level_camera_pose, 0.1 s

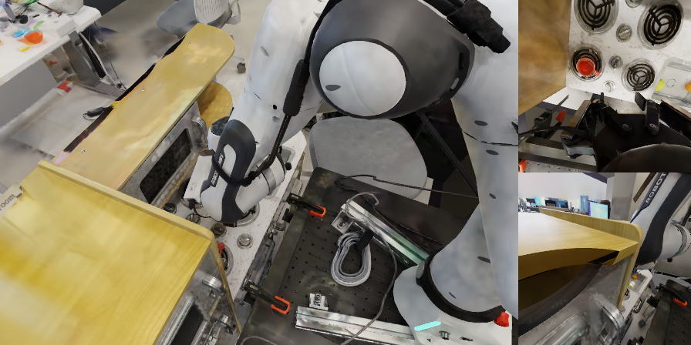R -74 778 430, -4 100 -3, 16 3 99, 70. Camera 922, -1 80 59, 100 1 0
R482694357496600497516503599070

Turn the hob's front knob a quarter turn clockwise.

R485693356499600497513504599070
